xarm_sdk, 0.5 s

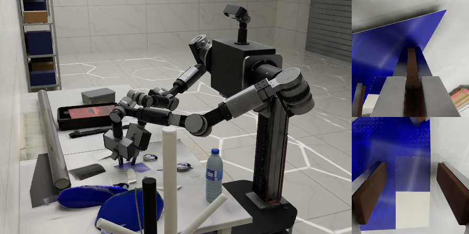R 572 29 18, 33 7 -94, 22 -98 0, 41. L 621 39 19, -11 -36 -93, 61 -76 22, 0. Camera 946 1676 849, -32 -88 -34, -94 34 0
right.set_servo_cartesian([571.7, 29.0, 18.5, 179.9, -19.9, 12.5])
right.set_gripper_position(468)
left.set_servo_cartesian([621.3, 38.8, 18.8, 166.5, 17.4, 34.8])
left.set_gripper_position(0)

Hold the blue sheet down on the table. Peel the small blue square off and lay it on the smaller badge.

right.set_servo_cartesian([572.1, 28.8, 15.8, 179.9, -20.0, 12.5])
right.set_gripper_position(458)
left.set_servo_cartesian([621.7, 39.0, 17.5, 166.5, 17.4, 34.7])
